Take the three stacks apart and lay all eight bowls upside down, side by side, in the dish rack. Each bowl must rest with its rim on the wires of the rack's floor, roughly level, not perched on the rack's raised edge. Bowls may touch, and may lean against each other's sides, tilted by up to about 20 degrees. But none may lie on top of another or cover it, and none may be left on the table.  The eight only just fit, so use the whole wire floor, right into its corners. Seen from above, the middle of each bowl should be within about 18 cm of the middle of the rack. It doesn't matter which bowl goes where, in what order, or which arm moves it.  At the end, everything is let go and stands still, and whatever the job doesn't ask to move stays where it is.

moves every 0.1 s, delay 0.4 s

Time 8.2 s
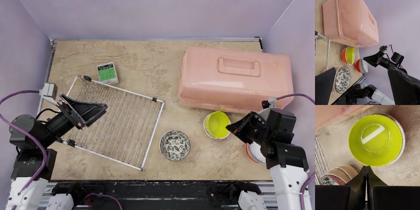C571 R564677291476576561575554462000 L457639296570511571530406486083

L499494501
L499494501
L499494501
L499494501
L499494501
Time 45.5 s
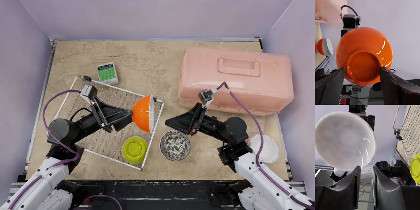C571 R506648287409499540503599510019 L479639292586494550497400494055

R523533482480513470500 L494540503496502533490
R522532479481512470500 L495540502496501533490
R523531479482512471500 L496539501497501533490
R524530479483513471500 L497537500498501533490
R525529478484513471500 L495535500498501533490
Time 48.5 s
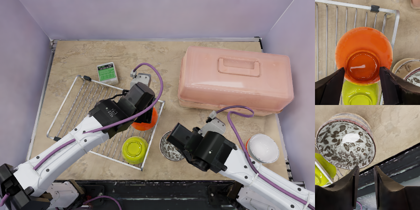C571 R525675267508595529579512440023 L482671302514584553598496481055

R505501499500501497500 L495504496499500503490
L497504498
L498503498
L499503499
L500503499
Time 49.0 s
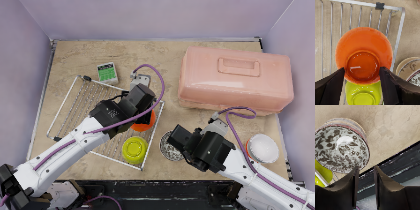C571 R528675267514595529578508438023 L480671301510584553598500482055

L500503499
L500503499
L500503499
L500502499
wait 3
R499507498500499502500 L500508497499500500490
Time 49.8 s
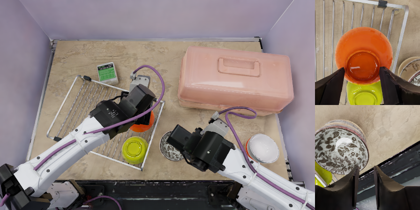C571 R528675267515595529578507437023 L480672301508585552598501482055

R498514496501499503500 L500517494497499501490
R497521495502499505500 L502525494
R496525495503499507500 L507526497
R494522499503500509500 L514525499
R492520502503500509500 L519522500502498497490
R491518503502500508500 L520517500502498497490
R492518503501500506500 L518514500502497497490
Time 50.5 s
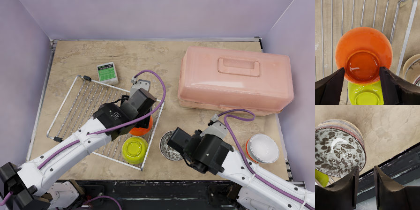C571 R529679265514595529578507438023 L478677298506587549598504481055

R493514503501500505500 L513511500501496498490
R494511502500500504500 L509509501500496498490
R495507502500500504500 L505506501500496499490
R497506500499500503500 L503506502500497499490
R498506499 L502506501499497499490
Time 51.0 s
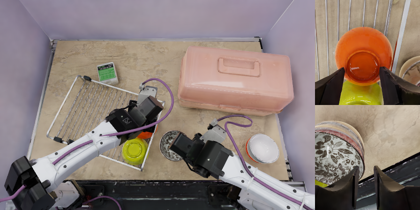C571 R528686265510594532578513439023 L484685297507586550598504479055

R499506498 L502506501499497499490
R500506498 L501506501499497499490
R500506498 L501505501499497499490
R500505498498500501495 L501504501499497499514
R499502499499500501495 L501502501499498499510
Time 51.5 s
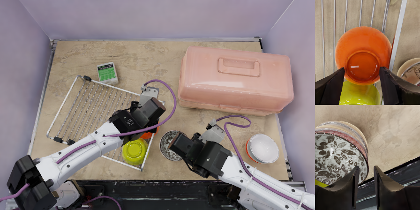C571 R527687266508594534578516439023 L485685297507586551598504480055

R499500500500500501477 L501496500499499500509
R500500500500500501481 L500487500
R500498500500500500490 L500478500
R501497499 L500469500
R501493499 L501464501500500495500
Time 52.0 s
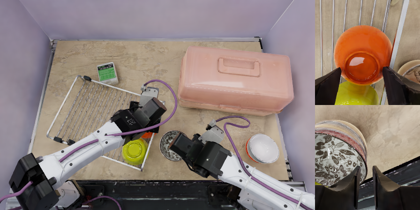C571 R527689266507594532578516439015 L486687297506586550598503482066

R502490499 L499463500500500492500
R501483499 L494465498498500487500
R501477498 L491461498498499482500
R500468499 L488458501499499478500
R501463498 L487463499498500477500
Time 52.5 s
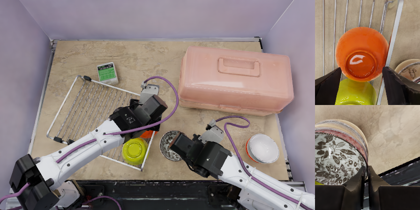C571 R526689266506594532577516439004 L487682298507586551598502482066

R501459498504498504497 L488471498497501476500
R502457498506496507497 L489474498497502476500
R500455497510493513497 L490474499498502476500
R497453498513491517497 L491472499499503475500
R492453500514489521497 L492470500500503474500
